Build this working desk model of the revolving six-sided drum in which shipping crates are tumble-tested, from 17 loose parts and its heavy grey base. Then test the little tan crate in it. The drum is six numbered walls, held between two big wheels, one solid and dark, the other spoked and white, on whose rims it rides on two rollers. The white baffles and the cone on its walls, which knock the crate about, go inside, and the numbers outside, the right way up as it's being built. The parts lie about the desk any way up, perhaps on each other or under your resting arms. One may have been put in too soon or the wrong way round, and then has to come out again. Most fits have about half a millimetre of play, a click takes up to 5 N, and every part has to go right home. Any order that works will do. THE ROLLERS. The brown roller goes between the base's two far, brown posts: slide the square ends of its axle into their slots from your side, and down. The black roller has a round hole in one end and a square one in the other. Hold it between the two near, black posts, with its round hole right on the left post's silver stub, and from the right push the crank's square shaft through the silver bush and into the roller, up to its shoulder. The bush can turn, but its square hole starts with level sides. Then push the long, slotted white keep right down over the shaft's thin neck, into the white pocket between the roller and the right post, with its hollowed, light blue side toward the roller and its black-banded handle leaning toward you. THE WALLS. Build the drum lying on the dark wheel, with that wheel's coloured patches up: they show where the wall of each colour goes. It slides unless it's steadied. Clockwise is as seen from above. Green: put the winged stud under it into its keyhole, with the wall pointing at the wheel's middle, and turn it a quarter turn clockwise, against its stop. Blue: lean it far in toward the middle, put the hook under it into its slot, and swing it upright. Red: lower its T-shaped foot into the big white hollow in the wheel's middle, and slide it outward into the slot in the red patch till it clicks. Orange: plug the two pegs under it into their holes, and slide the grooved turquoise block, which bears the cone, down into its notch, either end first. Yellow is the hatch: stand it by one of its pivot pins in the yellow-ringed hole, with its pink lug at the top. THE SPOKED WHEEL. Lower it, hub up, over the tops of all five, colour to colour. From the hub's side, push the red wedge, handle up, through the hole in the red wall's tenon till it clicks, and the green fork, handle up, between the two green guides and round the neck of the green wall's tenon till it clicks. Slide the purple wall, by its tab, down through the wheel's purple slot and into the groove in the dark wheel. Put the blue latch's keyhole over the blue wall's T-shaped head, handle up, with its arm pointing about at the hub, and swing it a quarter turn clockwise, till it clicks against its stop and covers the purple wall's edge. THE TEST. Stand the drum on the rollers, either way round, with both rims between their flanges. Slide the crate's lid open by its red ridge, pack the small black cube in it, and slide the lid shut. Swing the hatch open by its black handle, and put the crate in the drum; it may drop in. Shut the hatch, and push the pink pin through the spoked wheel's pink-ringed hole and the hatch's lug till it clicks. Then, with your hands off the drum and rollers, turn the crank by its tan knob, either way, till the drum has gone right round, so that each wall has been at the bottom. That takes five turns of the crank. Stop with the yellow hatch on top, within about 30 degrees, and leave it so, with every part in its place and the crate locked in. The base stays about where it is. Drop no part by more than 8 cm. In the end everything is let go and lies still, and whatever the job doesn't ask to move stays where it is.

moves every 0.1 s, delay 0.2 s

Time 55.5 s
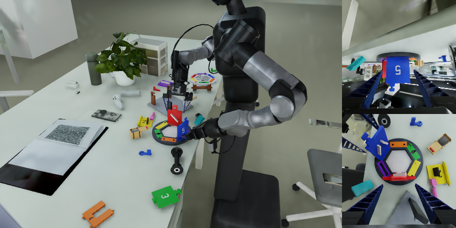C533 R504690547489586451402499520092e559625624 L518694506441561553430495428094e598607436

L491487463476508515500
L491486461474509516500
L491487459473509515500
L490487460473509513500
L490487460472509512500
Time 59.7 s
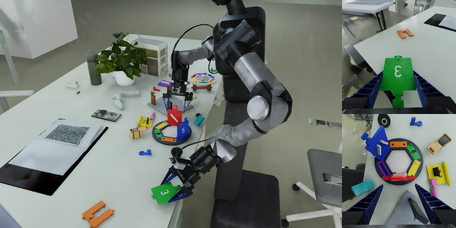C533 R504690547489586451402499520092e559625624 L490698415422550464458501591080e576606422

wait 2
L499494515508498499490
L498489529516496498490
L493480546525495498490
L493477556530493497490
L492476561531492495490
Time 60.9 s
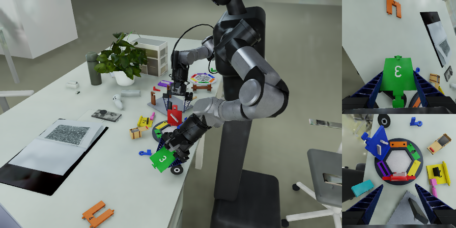C533 R504690547489586451402499520092e559625624 L488687456438579495433451555080e563594414

L489492559526486488490
L491494559525486487490
L490494560523486486490
L492497558522485483490e467526515
L491499559521485482490e466529520
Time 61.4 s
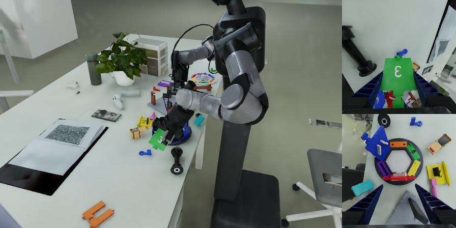C533 R504690547489586451402499520092e559625624 L485685486458588521411455510080e550603418

L491502558519485481490
L492508557518485480490
L492513555516485480490
L494515536510490486490
L496514520505495492490
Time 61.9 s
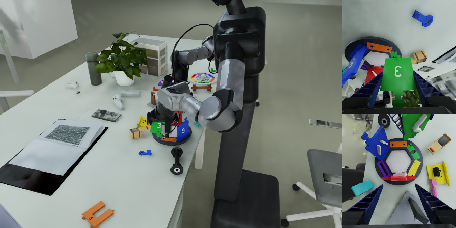C533 R504690547489586451402499520092e559625624 L482688516481588544404492474080e537617428

L498509506502497497490
L499503503
hold
hold
hold
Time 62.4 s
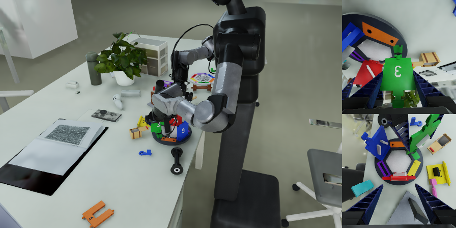C533 R504690547489586451402499520092e559625624 L481691521484587547405500469080e534623435

hold
L500504500500500499490
L500507499
L500505500
L500505500
L500506501
L500505500
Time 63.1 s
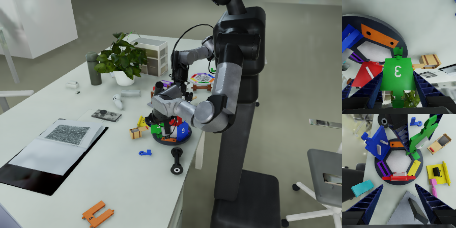C533 R504690547489586451402499520092e559625624 L481694520485587547405500469080e535624435

L500505500
L500507500
L500505500
hold
hold
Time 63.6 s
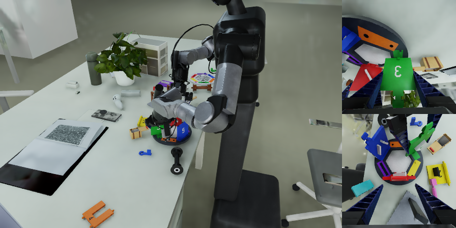C533 R504690547489586451402499520092e559625624 L481696521485587547405500469080e534624436

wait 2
L501501500499508500490
L502501500499516500490
L501500499500518500490
L501500498500518500490
L500501498499518500490
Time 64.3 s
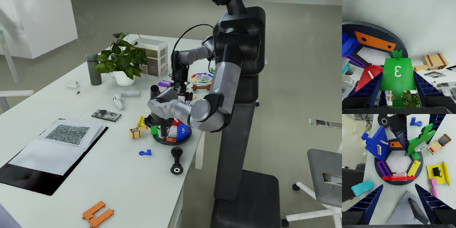C533 R504690547489586451402499520092e559625624 L482696521493587549401500487080e530622436

L500501498499518500490
L500500498499518499490
L500500498499518499490
L500500499500518500490
L500500499500517500490
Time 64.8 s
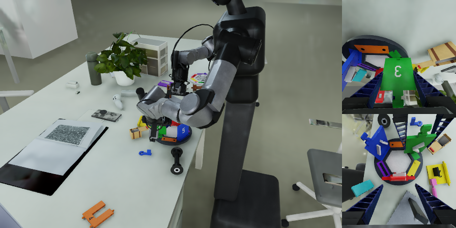C533 R504690547489586451402499520092e559625624 L483696520511587548402500521080e520619440

L500501499500517500490
L499501499500518500490
L499500499499518500490
L500501499499518500490
L500501499499518500490
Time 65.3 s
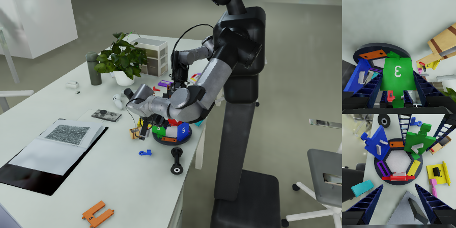C533 R504690547489586451402499520092e559625624 L483696520526587542414500552080e512618448

L500500499499518500490
L500500499500518500490
L499501498500518500490
L499501498499518500490
L499501499499518500490
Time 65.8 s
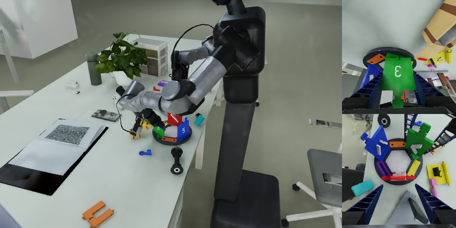C533 R504690547489586451402499520092e559625624 L484696520538587532437500577080e504617460

L499501498499518500490
L499500498499518500490
L499500498500518500490
L499500498500517500490
L499501499499510500490
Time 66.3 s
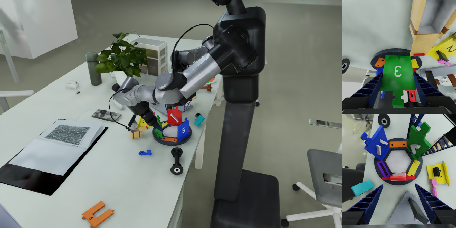C533 R504690547489586451402499520092e559625624 L484696519547587517467500594080e499614472

L499501499499503501490
Le498497498
hold
hold
hold
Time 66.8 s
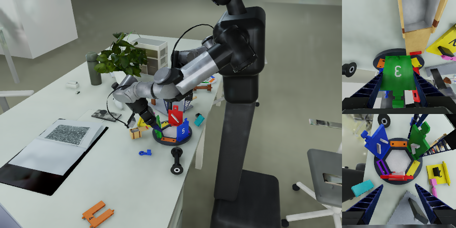C533 R504690547489586451402499520092e559625624 L484696519548587513475500597080e497613477

hold
hold
L499500499500500500514
L499500499500500500514
L500500500500500500511
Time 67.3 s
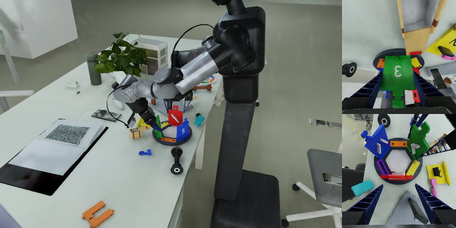C533 R504690547489586451402499520092e559625624 L484696519548587512475500597082e497612477

L500499502
L501499502
L500499501
hold
L494490499
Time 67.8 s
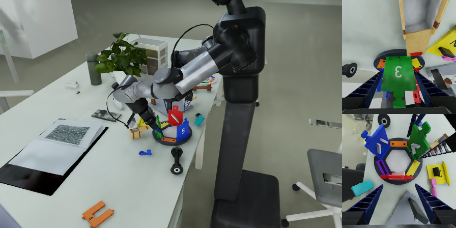C533 R504690547489586451402499520092e559625624 L484697519548587512475500597092e496612477

L489480497
L482475487498499502505
L478476479495498504505
L477489461490496510500
L477502446487495514500e501485455
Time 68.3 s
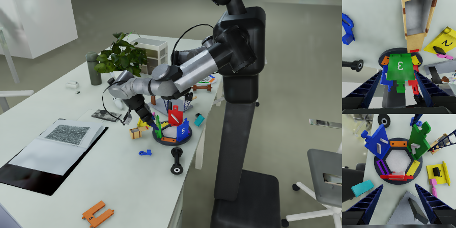C533 R504690547489586451402499520092e559625624 L477688514546588510473503596096e495607472

L481510437486495515500e505485453
L481510438486495516500
L482510439486495516500
L482509440487494516500
L482509440488494517500
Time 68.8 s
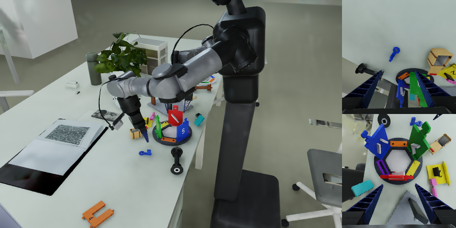C533 R504690547489586451402499520092e559625624 L465691483518598490459517590097e497600453

L481509439489494517500
L482509440490495517500
L482509439490494517500
L483510439490494518500
L482510439490494518500
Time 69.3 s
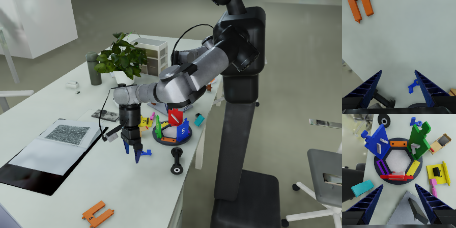C533 R504690547489586451402499520092e559625624 L453694451489595470443518580097e505596438

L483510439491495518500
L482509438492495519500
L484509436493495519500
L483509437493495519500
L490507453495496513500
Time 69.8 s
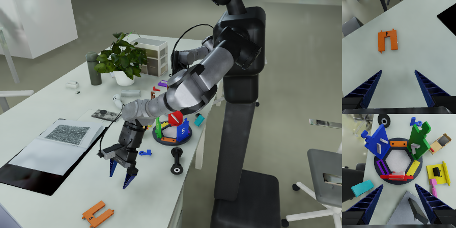C533 R504690547489586451402499520092e559625624 L442698421460579454431506572097e512597431

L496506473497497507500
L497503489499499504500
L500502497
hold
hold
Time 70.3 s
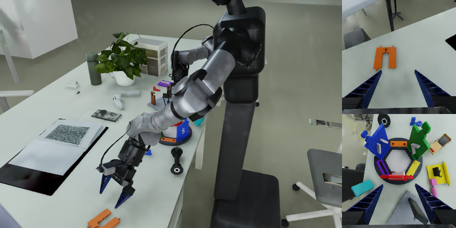C533 R504690547489586451402499520092e559625624 L438700407451571448428500569097e516601430

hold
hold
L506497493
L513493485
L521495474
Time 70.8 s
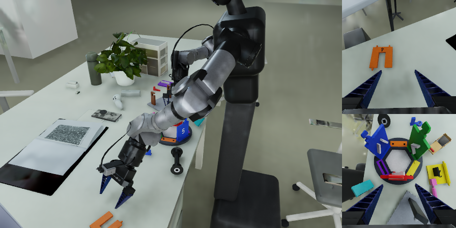C533 R504690547489586451402499520092e559625624 L439700406451571449428500569097e517600428

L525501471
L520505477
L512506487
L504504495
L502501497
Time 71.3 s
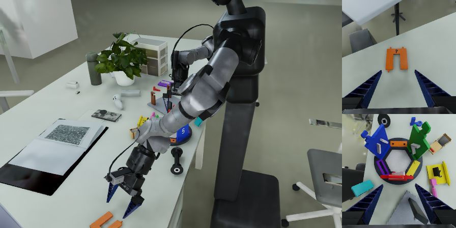C533 R504690547489586451402499520092e559625624 L448700395451570449428500569097e521596424

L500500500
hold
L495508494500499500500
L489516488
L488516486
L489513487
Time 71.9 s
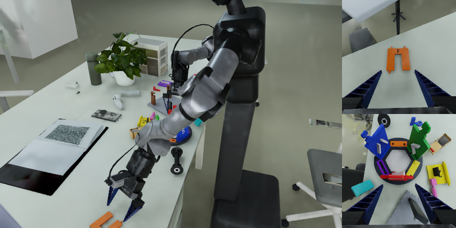C533 R504690547489586451402499520092e559625624 L446704393451571449427500569097e521599425

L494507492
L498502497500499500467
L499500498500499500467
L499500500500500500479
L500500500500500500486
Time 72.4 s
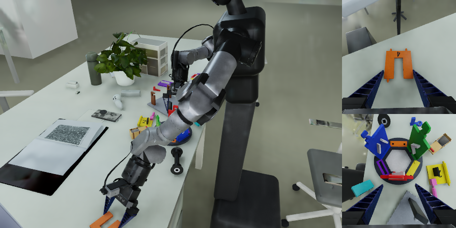C533 R504690547489586451402499520092e559625624 L444707390452571448426500568079e519603428

L500500501500500500486
L500500500500500500486
L500485500
L500470500
L499477499
L500495503
L501502502
